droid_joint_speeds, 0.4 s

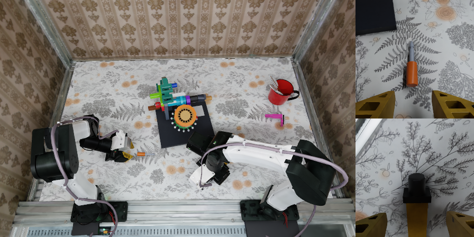R joints 55 85 51 -55 -1 -77, 128 -105 56, -1 2 -100, 72 70 0, 56. L joints 6 96 41 -45 50 104, 222 208 40, -1 -78 -62, -100 0 1, 33. Camera -161 0 965, 50 2 -87, 0 -100 -2

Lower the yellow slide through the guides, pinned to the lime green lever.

[-0.02, 0.06, -0.06, 0.13, -0.03, -0.01, 0.40, -0.15, -0.07, -0.14, 0.37, -0.03, -0.32, 0.64]
